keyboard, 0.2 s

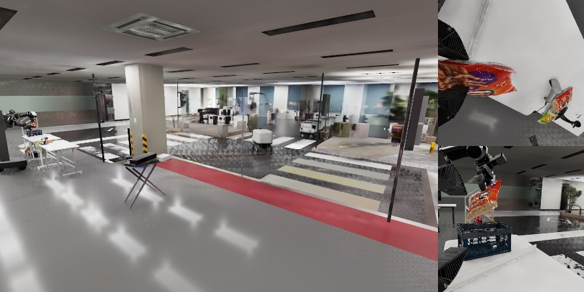R -4739 785 5635, -37 17 91, 12 98 -13, 72. L -5012 728 6038, 44 74 -52, -9 -54 -84, 39. Camera 1100, 0 22 98, 100 0 0

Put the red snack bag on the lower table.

R> a33 r9 w38 i2 q8 l1 L> d11 f12 s33 k11 q7 l3 x5
